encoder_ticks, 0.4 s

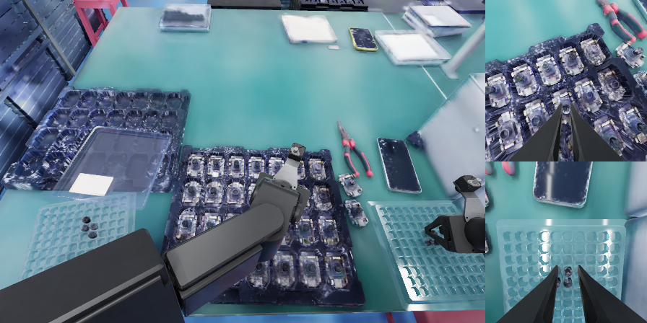R joints -45 58 71 -69 -80 -9 42, 473 -466 28, 35 0 -94, 1 -100 0, 31. L joints 54 7 -81 51 62 31 -39, 562 -131 47, 52 -27 -81, -44 -90 1, 12. Camera 330 -21 518, 55 -4 -83, -2 -100 3
1538,2710,2861,1264,1138,1946,2530,31,2660,2126,1128,2625,2757,2404,1607,12

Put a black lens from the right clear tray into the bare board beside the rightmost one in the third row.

1538,2710,2861,1264,1138,1946,2530,11,2697,2085,1095,2581,2761,2155,1621,6
